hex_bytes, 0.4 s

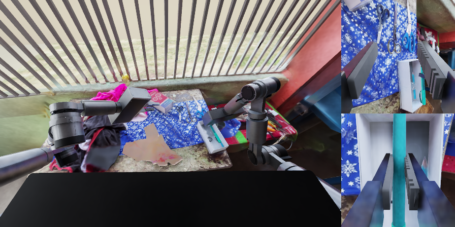R 217 531 345, -8 97 25, 96 0 28, 10. L -74 389 350, 57 60 56, 66 -74 11, 36. Base. Head 0 52. Camera 611, 0 78 62, 100 0 0

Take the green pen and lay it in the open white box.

72A8619E17F9801806FFF8008008008008008009C6800800800800800
